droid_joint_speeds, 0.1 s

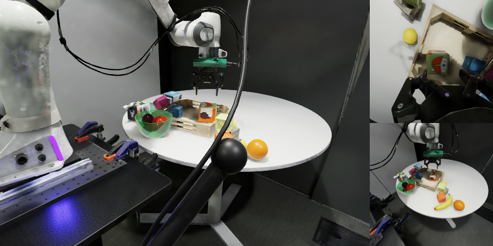R joints -2 41 -3 -93 2 133 -38, 686 -47 127, -1 0 -100, -56 83 1, 84. Camera -168 -680 437, 69 62 -39, 67 -74 0

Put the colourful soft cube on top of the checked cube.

[0.00, -0.01, 0.00, -0.03, -0.01, 0.03, -0.01, 0.00]
